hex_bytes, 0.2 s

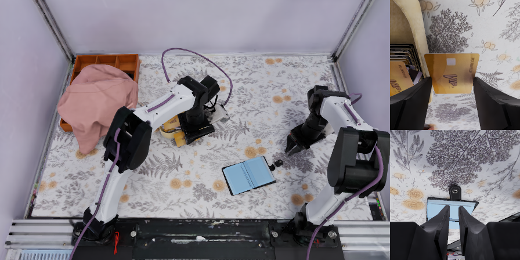R 309 897 431, -7 100 -6, 49 -2 -87, 13. L -40 907 501, 6 100 0, 32 -2 -95, 53. Camera 964, -1 87 50, 100 2 0

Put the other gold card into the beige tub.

800800800800800800D907AB6FF8027F67DE7F0734
